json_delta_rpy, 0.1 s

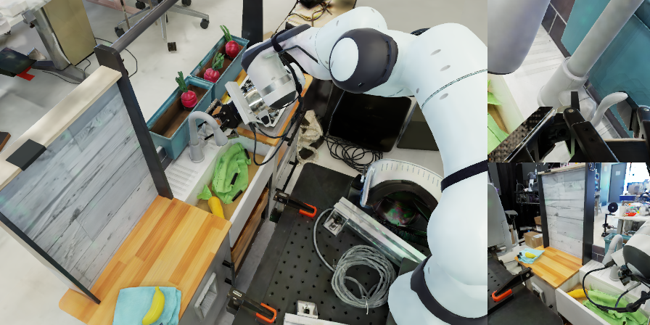R 680 -280 82, 64 59 -49, 77 -49 41, 40. Camera 223 340 915, 28 -54 -79, -89 -46 0

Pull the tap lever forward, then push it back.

{"arm": {"position": {"x": -2.8, "y": 0.1, "z": -1.1}, "grip": 0.46}}
